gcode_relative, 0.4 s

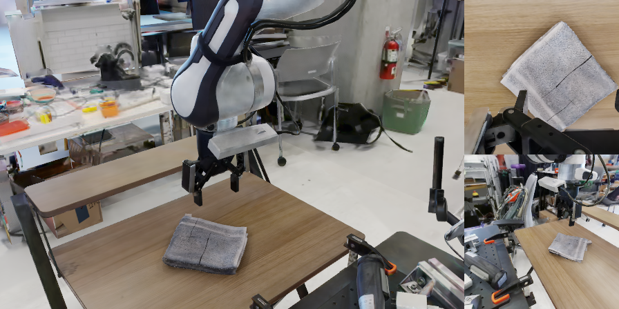R 591 51 159, -1 -1 -100, 0 100 -1, 90. Camera -46 502 637, 71 -55 -43, -61 -79 0

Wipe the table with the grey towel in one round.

G91 G1 X0.5 Y0.0 Z0.4 A0.0 B0.0 C0.0 S90.1
